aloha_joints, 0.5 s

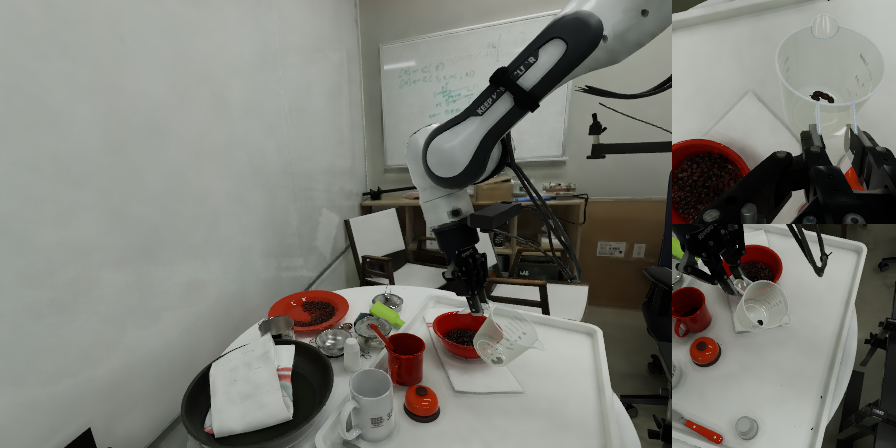R joints 7 21 -13 -116 8 115 3, 499 -33 222, -34 9 -93, 24 97 1, 24. Camera 399 563 539, 55 -80 -25, -83 -55 -7
[0.125, 0.361, -0.229, -2.022, 0.145, 2.001, 0.057, 0.27]

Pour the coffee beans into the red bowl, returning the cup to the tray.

[0.107, 0.267, -0.232, -2.119, 0.045, 2.283, -0.272, 0.00]
